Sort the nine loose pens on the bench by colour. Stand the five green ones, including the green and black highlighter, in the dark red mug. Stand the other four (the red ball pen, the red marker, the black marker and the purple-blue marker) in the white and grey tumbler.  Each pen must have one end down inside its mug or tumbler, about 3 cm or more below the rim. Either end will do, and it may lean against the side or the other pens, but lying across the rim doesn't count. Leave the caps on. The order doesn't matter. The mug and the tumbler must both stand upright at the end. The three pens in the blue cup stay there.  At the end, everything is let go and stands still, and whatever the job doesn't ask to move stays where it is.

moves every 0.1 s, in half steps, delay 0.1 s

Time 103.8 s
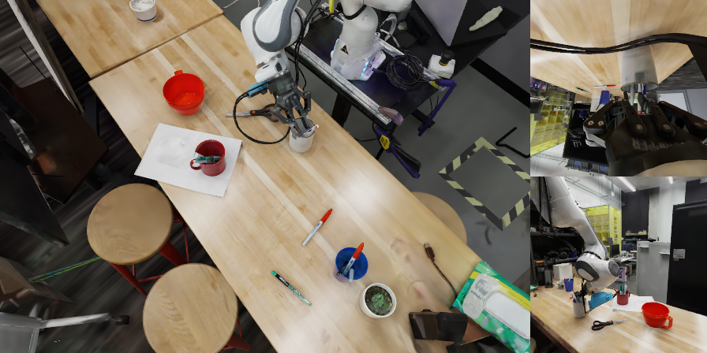C563 R524713395544559432584500554029e560586484

R502496502
R502496502
R502496502
R502496502
R502496502
R502496502
R502496502
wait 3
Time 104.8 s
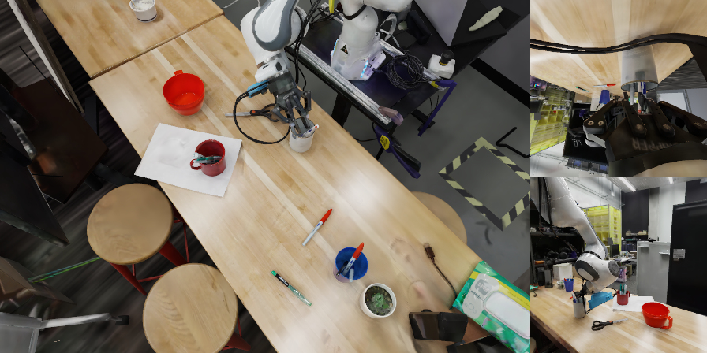C563 R524713394544558432584500554029e560586484

R502500504
hold
hold
hold
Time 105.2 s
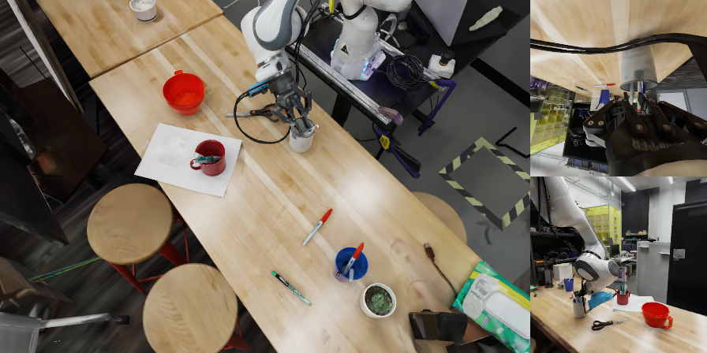C563 R524713395544558432584500554029e560586485

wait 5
R496492502504496500500
R490482502506492502500
R478476487514474510500
R469470471522458515500
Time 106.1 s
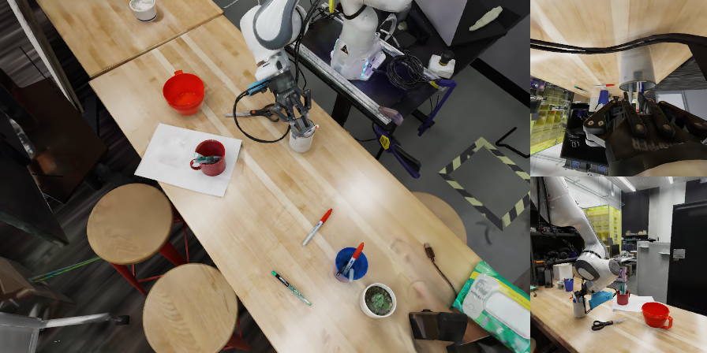C563 R524712396545560434582501557029e561586485

R466478443531440525511
R467494419537430531511
R477522399537422539508
R486546387537420543500
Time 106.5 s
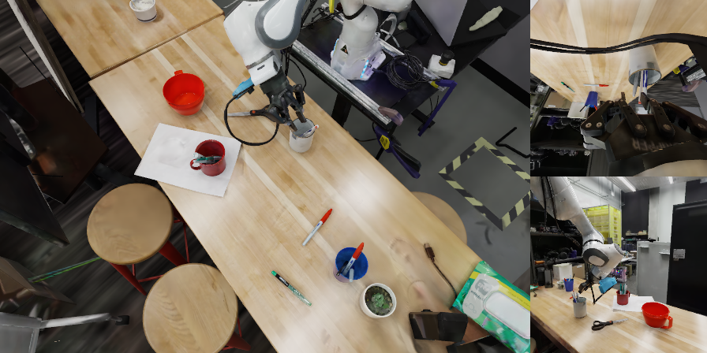C563 R520706392551573455562504578040e560586482

R500564382532418547500
R508570380528418549500
R520572379522420553500
R528570377514422556500
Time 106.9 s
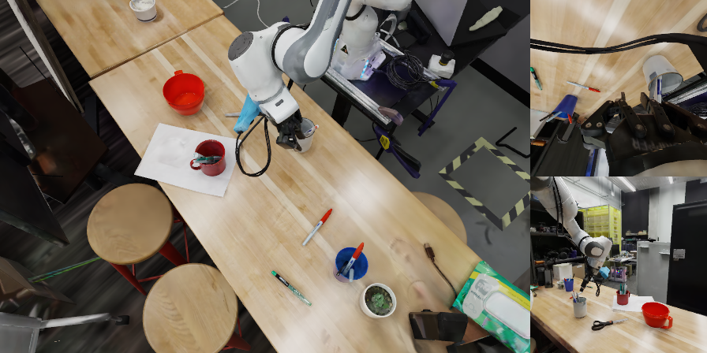C563 R521710378543590487523503597040e558590467

R540568375504422558500
R552564378498422558500
R560560382490422558500
R566558386486422556500
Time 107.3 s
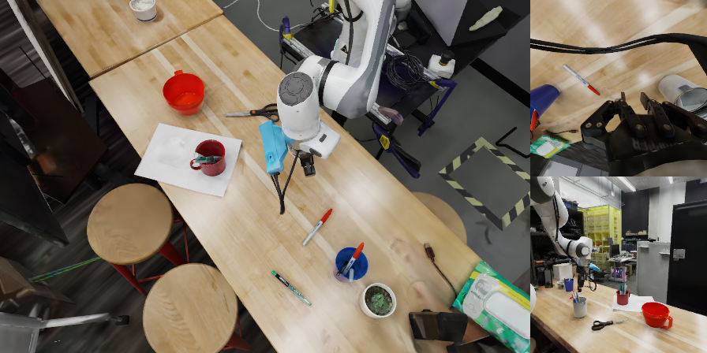C563 R527718363515599502481501598040e561594456

R568556390478422553500
R569558396472422551500
R565560410471428543500
R559560420471436535500
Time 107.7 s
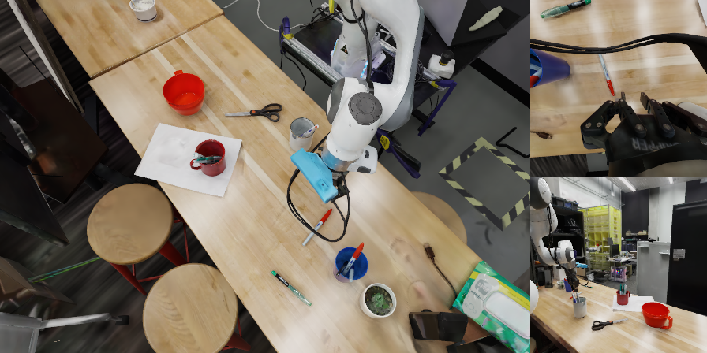C563 R536723347488599491442500582040e566597450

R540558439477454523500
R524554453483470515500
R515542468492484508500
R513532476496492504500
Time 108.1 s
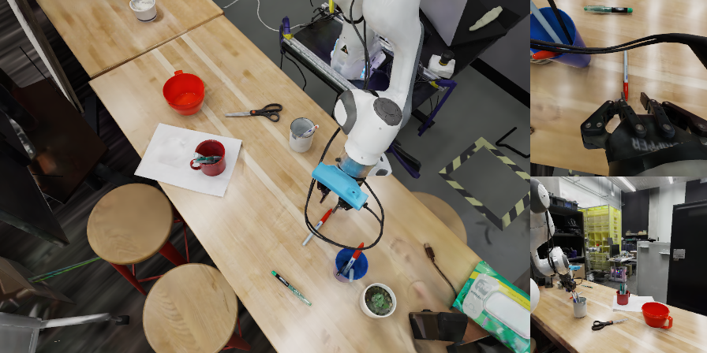C563 R540729340479595476424500565040e568599446

R515522482
R515516482
R515516482
R515516482
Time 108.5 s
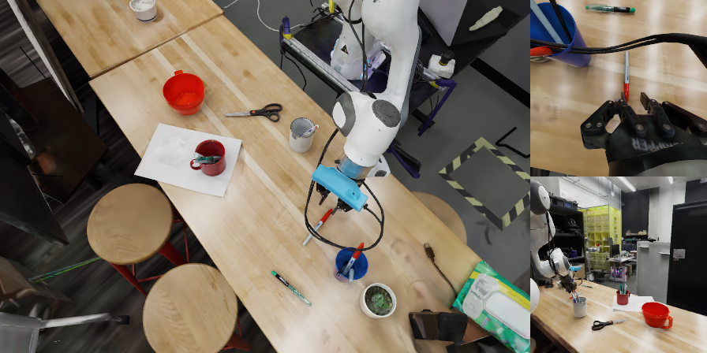C563 R540730340479595475423500564040e568600445

R515516484
R508514486
R504510490
R498504494
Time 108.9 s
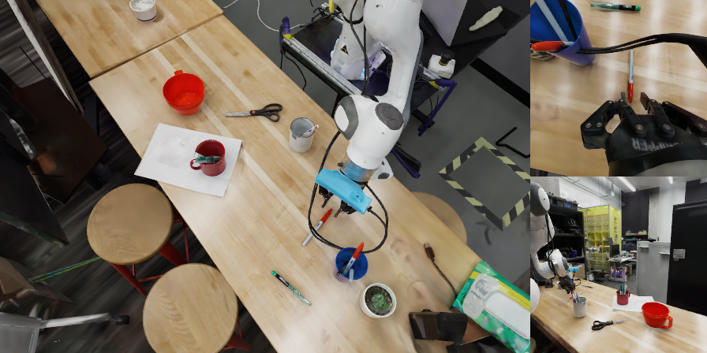C563 R542732338479594475422500563040e569601443

R496500498
R498496500
R500496502
R502496504
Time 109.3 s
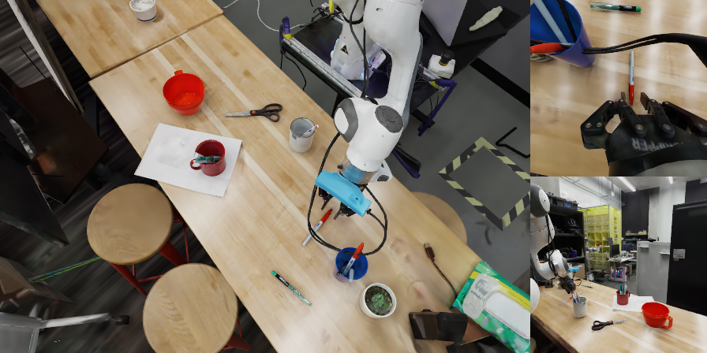C563 R542733337478594474423500563040e570602442

R502498504
R502498504
R502498504
R502498504
R502498504
R502498504
R502498504
R502498504
R502498504
R502498504
R502498504
R496508502
R490518498
R488530496
R486540492
R488544490
R490542488
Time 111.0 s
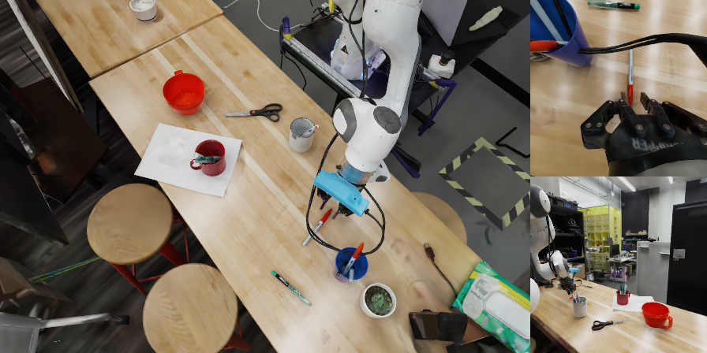C563 R541734338478594475423499564040e569603442

R492534486
R492526486
R493518484
R491514484
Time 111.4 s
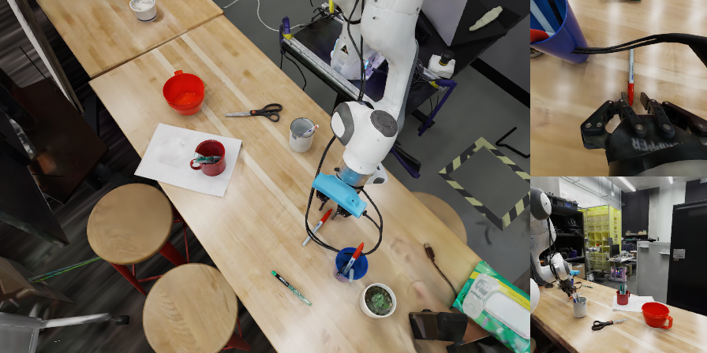C563 R541738338479595475423499563040e569604440

R491514484
R491514484
R491514484498500502461
R491512484498500502461
R492510488498500500464
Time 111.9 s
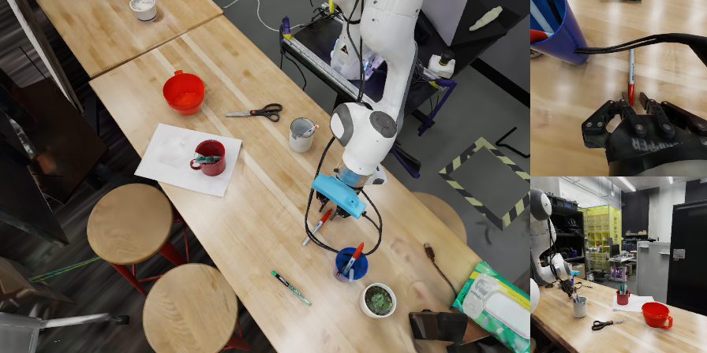C563 R541738338479594475423500563036e569605439

R494506492498500500474
R498502496500500500483
R500498500500500500489
R502498502500500500489
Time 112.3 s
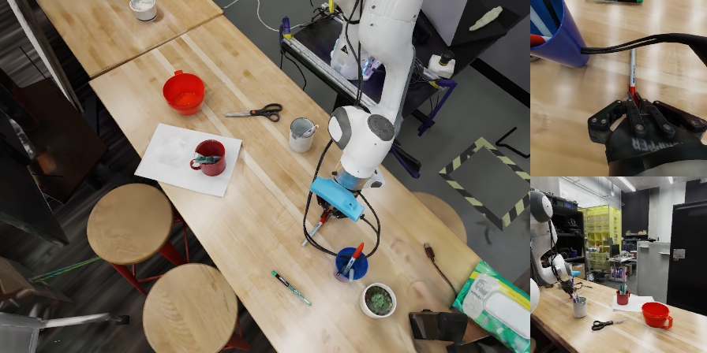C563 R540740336479594474423500563012e569606438

R502498504502500500489
R502498504
R502498504
hold
R502498504
R502480504
R502462506
R497438524510514492490
R495416544519524483490
R488396572529542469490
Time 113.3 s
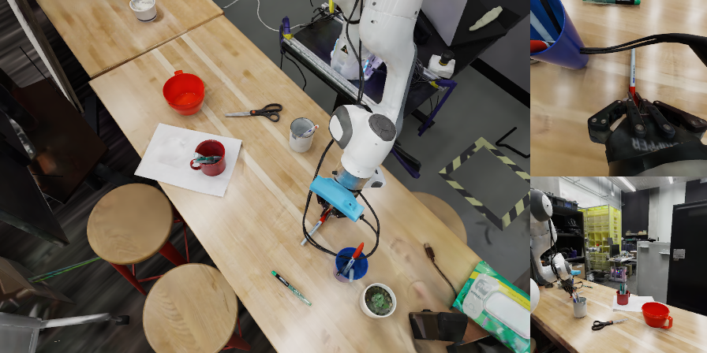C563 R539737337479595477425499566012e568604440

R483382593533552457490
R480376611534558447490
R480376617532562443490
R484378624526564437490
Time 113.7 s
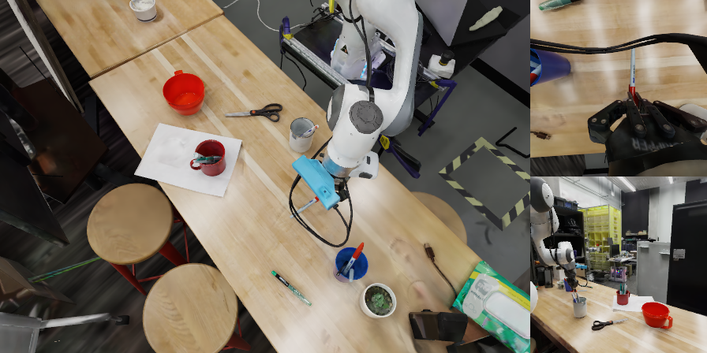C563 R535722349494600498448499585012e564597450

R486378624522564435490
R490378624514564432490
R490376624508566432490
R490380626500568432490
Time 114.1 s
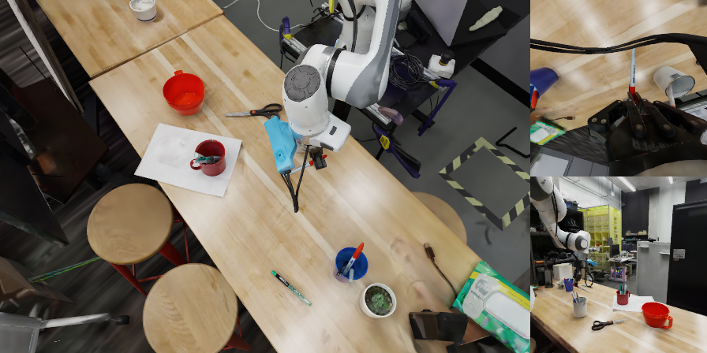C563 R531705368527596507482498598012e560592462

R494388628494568432490
R500406628488570432490
R506420624484570431490
R513448606480564439490
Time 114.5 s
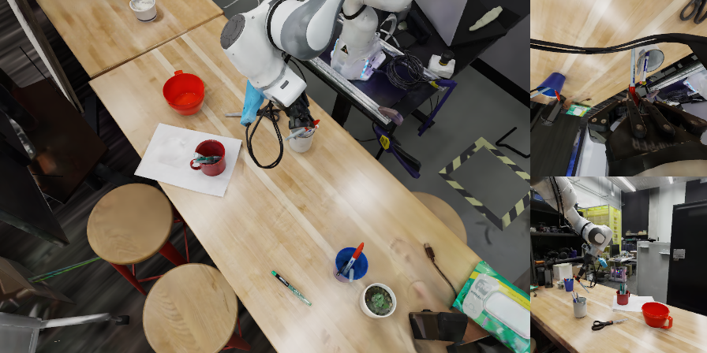C563 R527691384555583495512498599012e559588473

R517470589478556447490
R526494559479538463490
R531508535483524477490
R528506513486512488490
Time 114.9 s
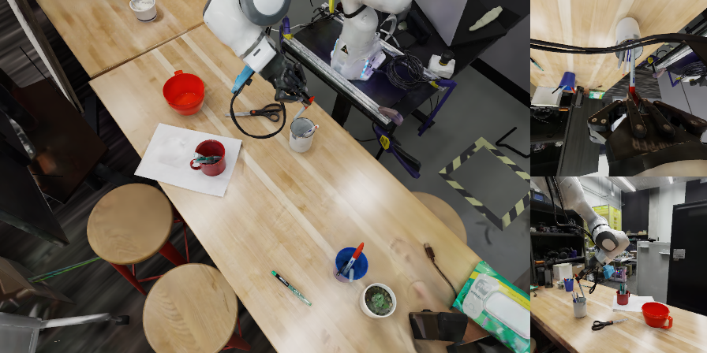C563 R526687399571563469542496590012e560586484

R522500501488506496490
R512494496490504500490
R506492496490504502490
R504490496490504502490
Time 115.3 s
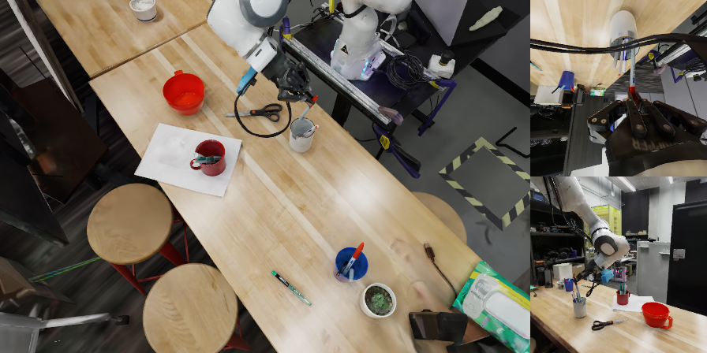C563 R528688401573559467545495589012e561586485

R504490496490504502490
R504494498492504502490
R502496500494502502490
hold
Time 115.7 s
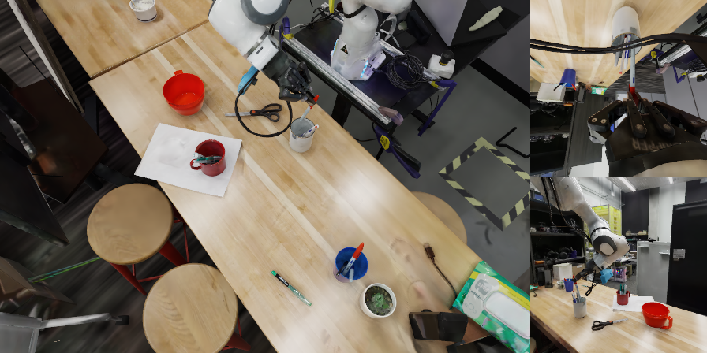C563 R529687400573558464546498589012e562585487

hold
hold
hold
hold
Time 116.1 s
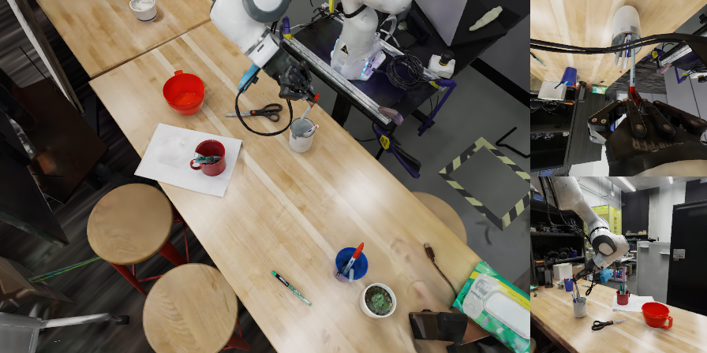C563 R529687400572558463546500589012e562585488

hold
hold
hold
hold
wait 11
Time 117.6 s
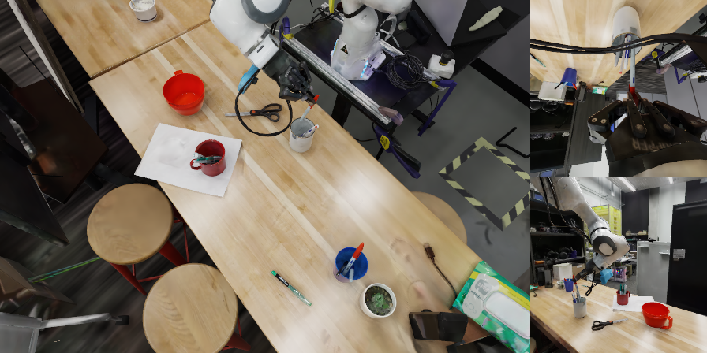C563 R529687400572558463546500589012e562585487

hold
R502508498
R502516498
R500538496
R500556494
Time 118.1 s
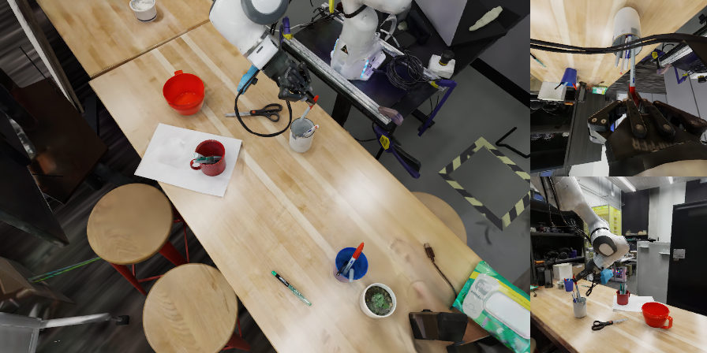C563 R529688400572558463546500589012e561585486

R500574496
R502584498
R504590500
R506590502
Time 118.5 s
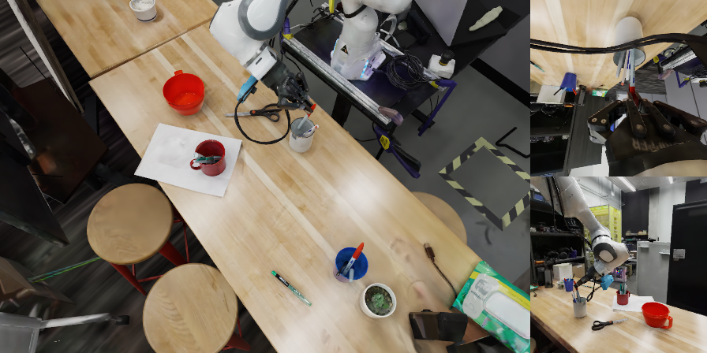C563 R528697399573558463546500589012e558587481

R506580502
R508570502
R506550500
R508534500
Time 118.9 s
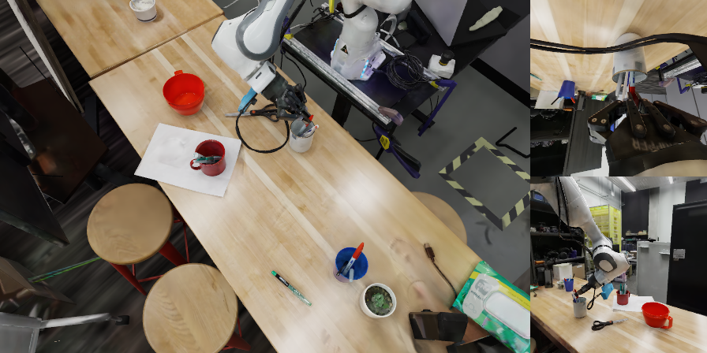C563 R528709400573558463546499589012e553589475

R506518500
R506508500
R506502500500502502516
R506500500500502502516
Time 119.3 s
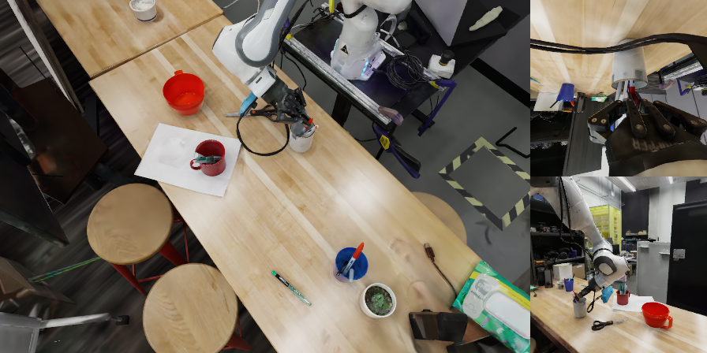C563 R528712400573558463546499589012e552590472

R506500500500500502516
R506500500500500502507
R506500500
R506500502
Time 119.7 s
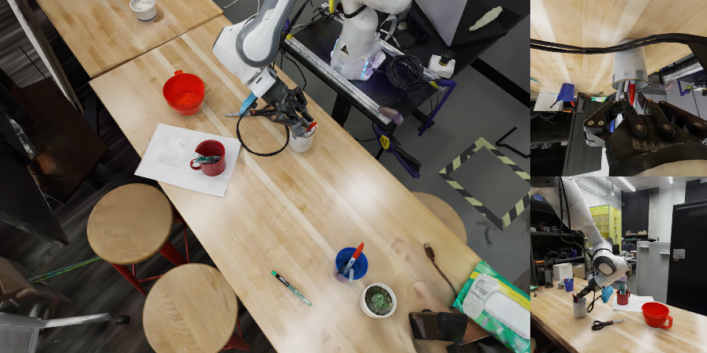C563 R528712399573558463546499589028e552590472

R506498504
R504498504
R502496504
R502494502
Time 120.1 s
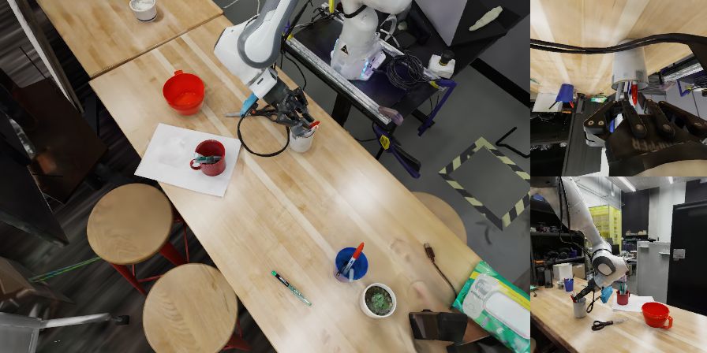C563 R529713399573558464545499589028e552590472

R500494502
R500494500
hold
hold
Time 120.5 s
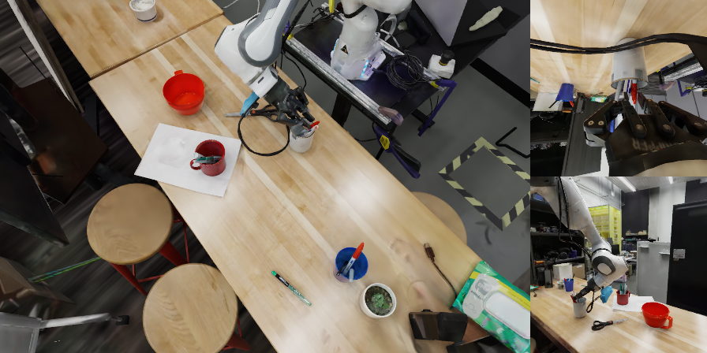C563 R529712399572558463546500589028e552590473

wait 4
R490492498506504498500
R480480497510510496500
R467472483526524489500
R455466469541536483500
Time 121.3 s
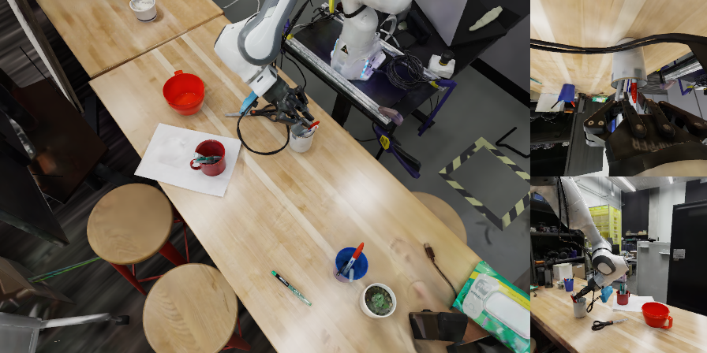C563 R528711399572559462548497587028e552589474

R450468446555546478513
R448474432563554472513
R453488418567558470510
R457502407569562468500
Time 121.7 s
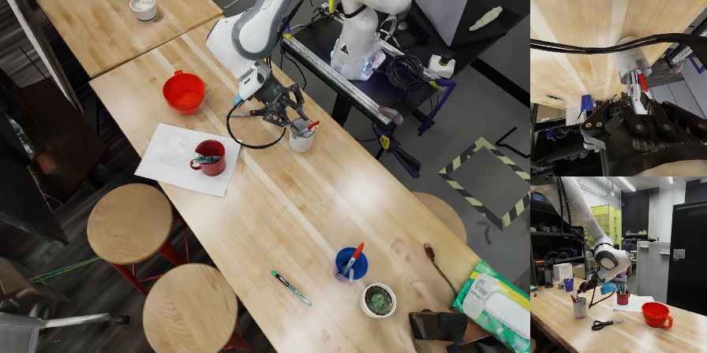C563 R522707394568561460564476573039e553589474

R459518397569564468500
R462530389569564468500
R464538383569566468500
R464540379569566470500
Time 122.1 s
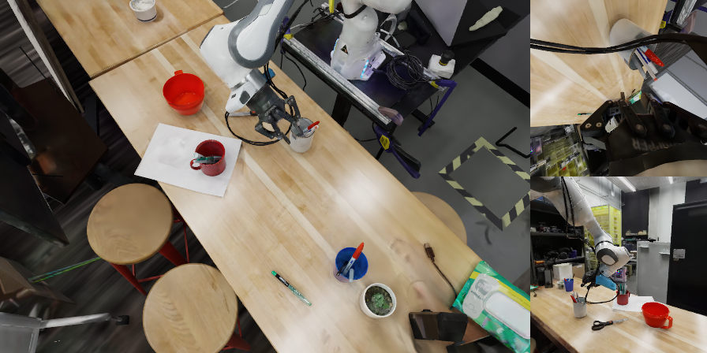C563 R516705380564564457577444531041e550592468

R466544375567568470500
R468546371565570470500
R472548369563572470500
R474550367561572470500
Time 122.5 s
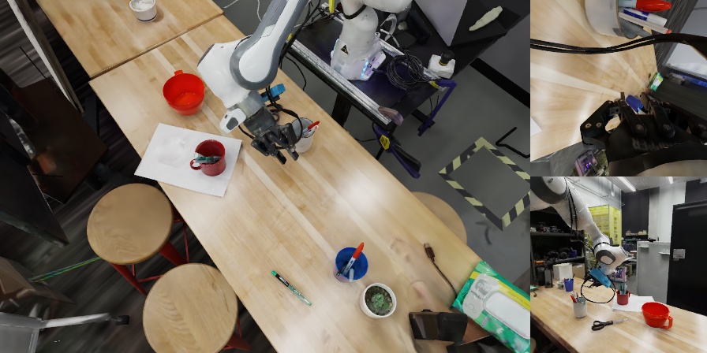C563 R513708363558569456570430483041e548597458

R476552367561574470500
R478554365559574470500
R478554365557576468500
R480556367555576468500
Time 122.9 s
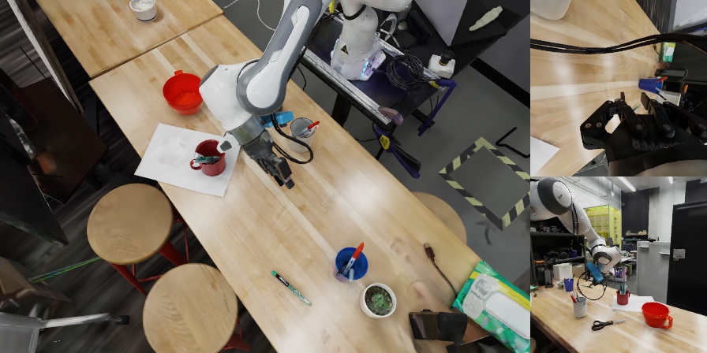C563 R511711348552572455548431446041e547602450

R482556369553578468500
R484558371553578468500
R486558371551578466500
R486558373549578466500
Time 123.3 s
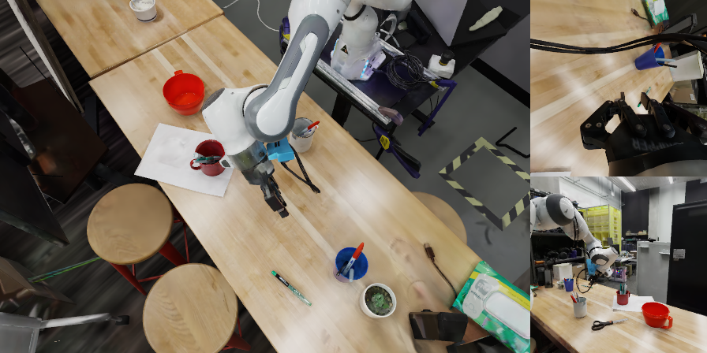C563 R509716329546576453503446416041e547611439

R486558377547578466500
R486560379547580466500
R490560382545580465500
R492562382545580465500
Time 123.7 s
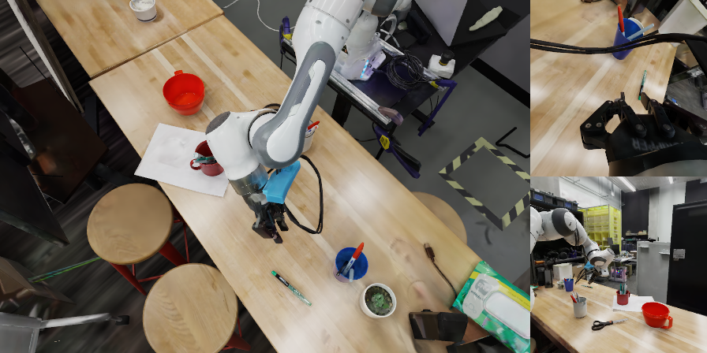C563 R507720313541578452459469414041e547621431

R496564392539570469500
R499566400535560473500
R503566420527542483500
R506562438520528489500
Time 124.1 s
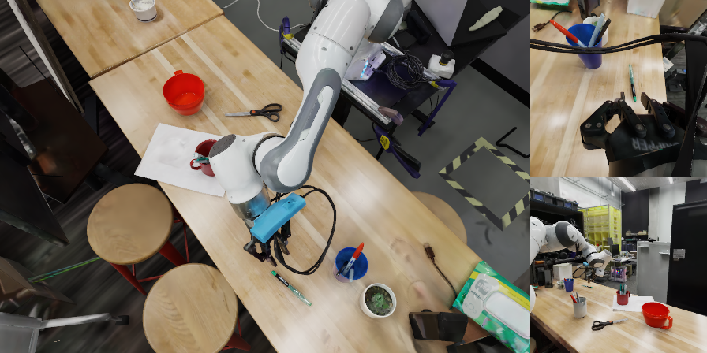C563 R506724300537579451427493432041e547632424

R507552458514514496500
R509542472510506500500
R509532482508500502500
R508528488508498502500
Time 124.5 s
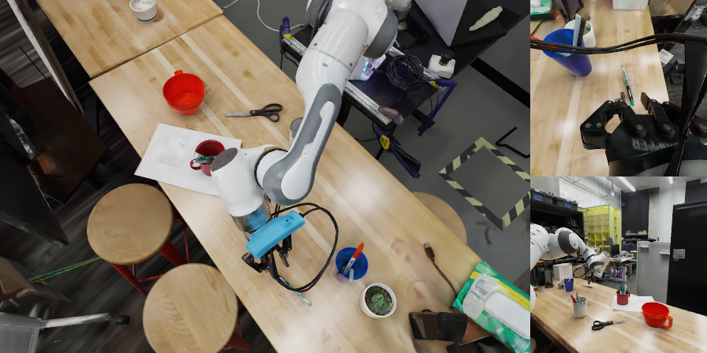C563 R506728295536579451420499439041e546640421

R510526490508498502500
R512528494508498502500
R514528496508496502500
R512520498506496502500
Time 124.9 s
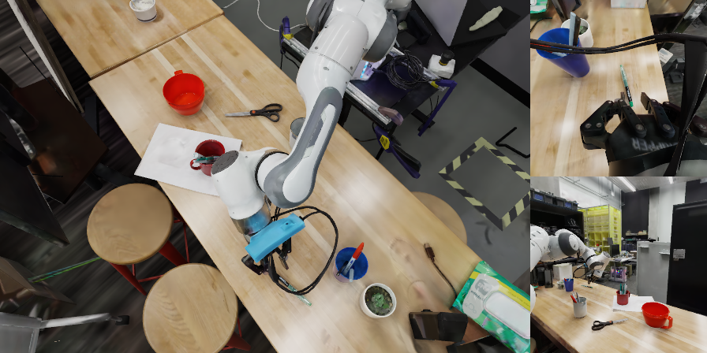C563 R506730294535580452420499440041e546642420

R506510500
hold
R496494504
R496492504
